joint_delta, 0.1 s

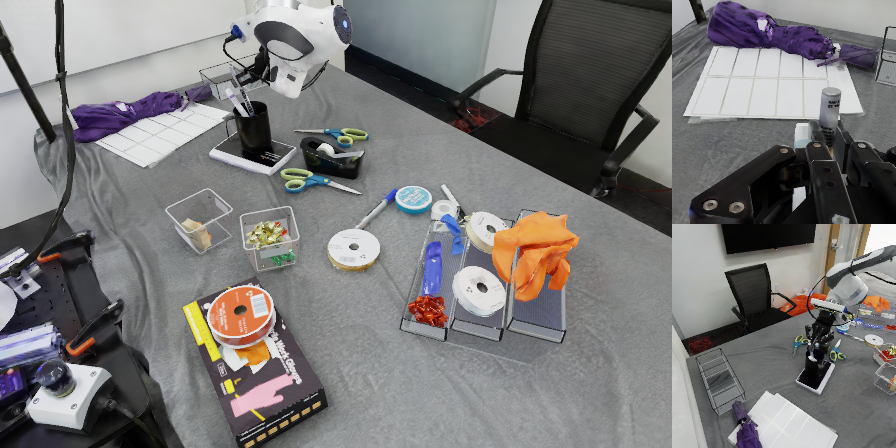R joints 9 50 -8 -77 61 92 48, 639 250 183, -31 81 -50, 94 34 -2, 12. Camera 234 -709 631, 42 61 -67, 80 -60 -4

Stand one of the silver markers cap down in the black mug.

R491519507521510498487488
